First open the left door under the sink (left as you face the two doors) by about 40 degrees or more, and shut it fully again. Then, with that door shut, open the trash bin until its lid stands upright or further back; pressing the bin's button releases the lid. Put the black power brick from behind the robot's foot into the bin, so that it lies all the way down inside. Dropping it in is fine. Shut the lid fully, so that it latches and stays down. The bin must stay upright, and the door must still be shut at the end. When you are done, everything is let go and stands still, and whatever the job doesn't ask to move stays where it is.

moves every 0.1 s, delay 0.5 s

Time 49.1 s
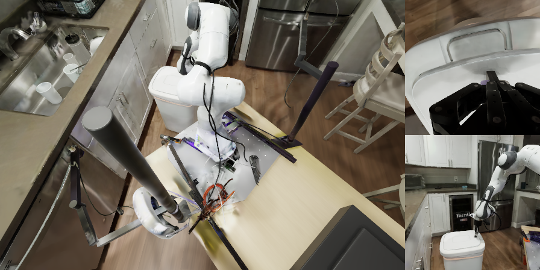C560 R477773516487599504451497413000e510615455

R499505503
R500505501
R501505499
R501505498
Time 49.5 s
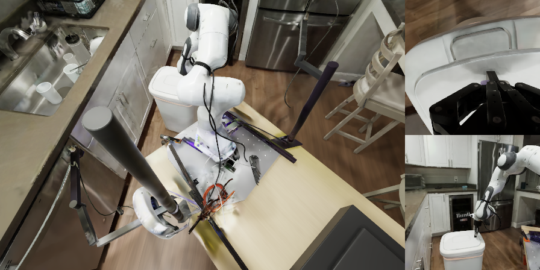C560 R478774517487599506451499413000e509616456

R501505498
R501505498
R501505498
R501505498
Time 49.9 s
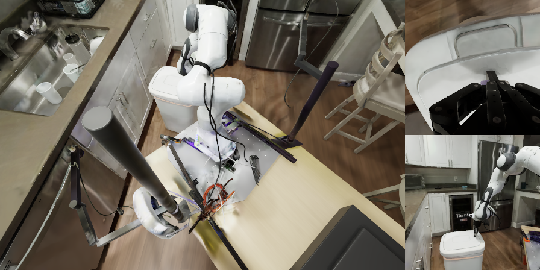C560 R477774519488599507452500412000e508617456

R501505498
R501505498
R501497498
R501488498
R504471497499500500522
R507454496499500500522
R511435493499500500540
R515422486498500500540
R517423480496500500540
R517427475495500499540
R514441473495500499540
R511453473495500500539
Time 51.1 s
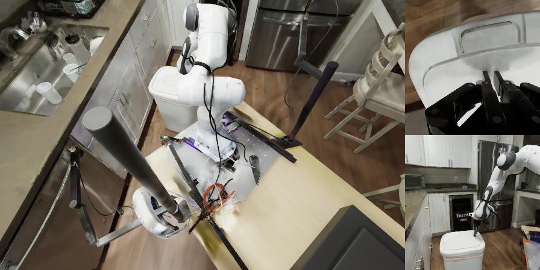C560 R477770521488599509452502413017e509614455

R506469474495499500529
R504479476495500500521
R503486478495500500511
R502488480496500500500
